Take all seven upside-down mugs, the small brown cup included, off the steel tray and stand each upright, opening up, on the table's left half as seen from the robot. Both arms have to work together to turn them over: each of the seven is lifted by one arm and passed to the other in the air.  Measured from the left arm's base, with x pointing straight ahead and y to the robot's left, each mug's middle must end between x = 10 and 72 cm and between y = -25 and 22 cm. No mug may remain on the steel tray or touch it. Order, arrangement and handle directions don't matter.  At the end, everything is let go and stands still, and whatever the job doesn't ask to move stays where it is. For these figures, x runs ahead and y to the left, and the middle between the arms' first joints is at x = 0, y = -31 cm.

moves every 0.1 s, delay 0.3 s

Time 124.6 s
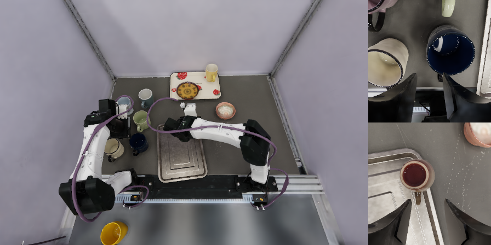C561 R509686344527564572596475485050 L422678328499594535600501499039

R501540500498500498500
R501536501
R501529501
R501525500498500497500
R503521499498500497500
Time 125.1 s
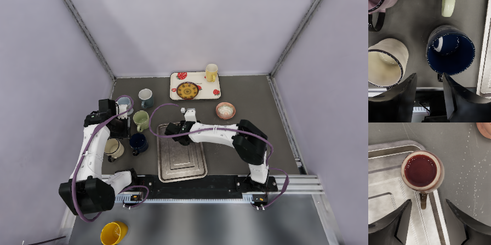C561 R508696344527564572596477485050 L422678328499594535600501499039

R504518499497500496500
R506517499497500496500
R505515499497500496500
R505516498497500496500
R505514498497500496500
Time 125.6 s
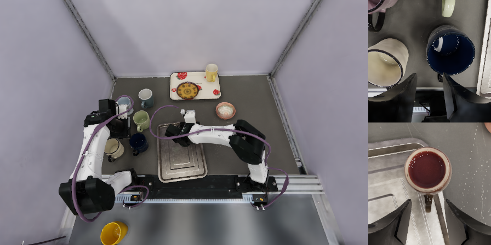C561 R507699344526564572596478485050 L422678328499594535600501499039

R505510498498500497460
R503504499499500499460
R501500500500500500463
R499498500500500500491
R499498500500500500492
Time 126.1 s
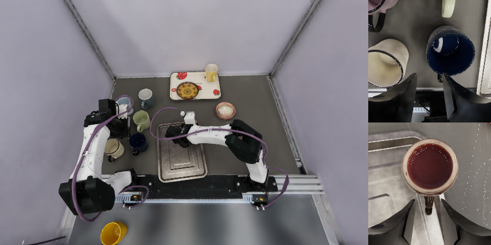C561 R508703343528565571596474486024 L422678328499594535600502499039

R499498500500500500492
R499498500500500500492
R502493499
R504487498499500498492
R504473498499500499492
R503458498499500500492
R497446500500499507492 L506499501500500496500
R490435504503499515492 L513498502500500492500
R487434506505499524492 L525494506500500483500
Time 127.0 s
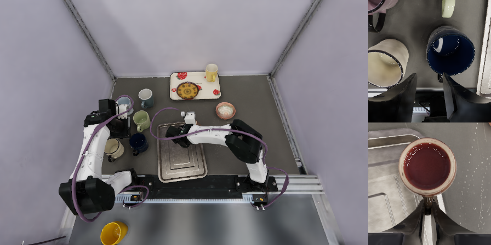C561 R509703343529566569595472487010 L422678328499594535600502499039

R485439507506499528492 L535489510500499477500
R486450507506498530492 L542483514501499472500
R488462505505498531492 L545478517502499470500
R490469503504497531492 L546476517502499469500
R488468504504497533492 L547475517502500468500
